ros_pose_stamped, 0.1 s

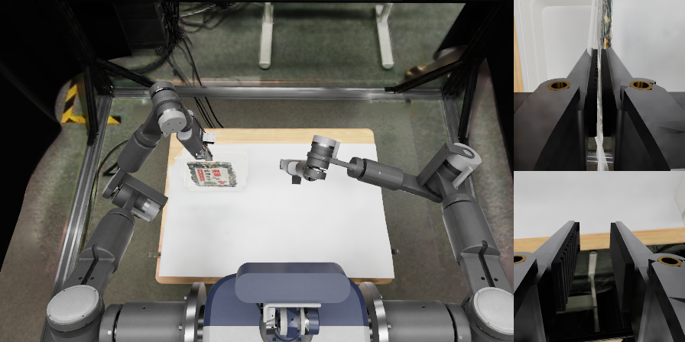R 527 -58 168, 50 10 -86, 0 99 12, 21. L 487 195 304, 4 -17 -98, -100 1 -4, 2. Camera -47 39 1350, 42 1 -91, 0 -100 -1
right_pose: {position: {x: 0.5274, y: -0.0580, z: 0.1678}, orientation: {x: 0.016, y: 0.964, z: 0.057, w: 0.259}}
right_gripper: {position: 0.0206}
left_pose: {position: {x: 0.4866, y: 0.1949, z: 0.3036}, orientation: {x: 0.699, y: -0.710, z: 0.074, w: 0.048}}
left_gripper: {position: 0.0024}

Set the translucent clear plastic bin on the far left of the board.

right_pose: {position: {x: 0.5292, y: -0.0591, z: 0.1681}, orientation: {x: 0.017, y: 0.964, z: 0.055, w: 0.260}}
right_gripper: {position: 0.0220}
left_pose: {position: {x: 0.4995, y: 0.1957, z: 0.3005}, orientation: {x: 0.699, y: -0.709, z: 0.073, w: 0.047}}
left_gripper: {position: 0.0000}
